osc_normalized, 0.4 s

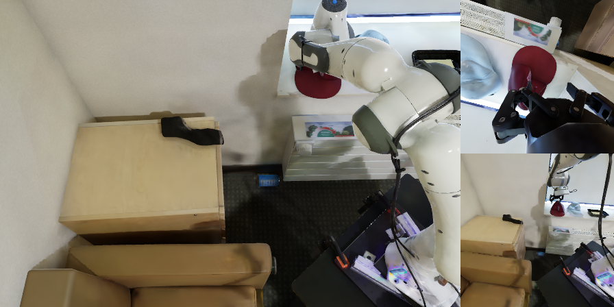R 679 -263 166, 12 -16 -98, 44 89 -10, 90. Camera 189 547 1196, 35 -29 -89, -64 -77 0

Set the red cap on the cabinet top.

[0.059, -0.140, 0.060, -0.153, 0.061, 0.028, -1.00]
